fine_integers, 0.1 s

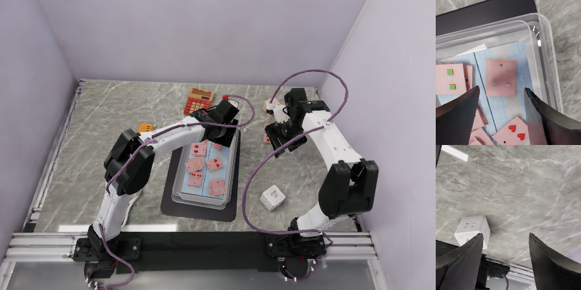R 293 -275 150, 22 11 -97, 44 -90 0, 55. L 372 -60 106, 56 -25 -79, -40 -92 1, 56. Camera -185 21 933, 53 -7 -84, -4 -100 7
29255,-27466,15003,-29875,-6844,-3640,5499,37206,-5996,10579,27848,-5822,9548,5556

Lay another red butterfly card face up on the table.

29256,-27466,15002,-29876,-6838,-3623,5477,37033,-5909,9889,27994,-5895,9355,5532
